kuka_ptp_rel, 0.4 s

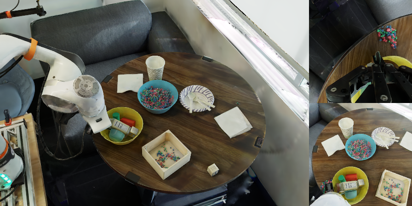R joints -5 -18 -10 -152 19 130 7, 386 -43 90, 1 31 -95, 58 77 26, 5. Camera 360 -745 1010, 23 60 -76, 93 -36 0

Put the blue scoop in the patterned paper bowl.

PTP_REL {A1 0.12, A2 -2.77, A3 1.89, A4 9.59, A5 -2.71, A6 -10.48, A7 6.79}
GRIP(0.0)
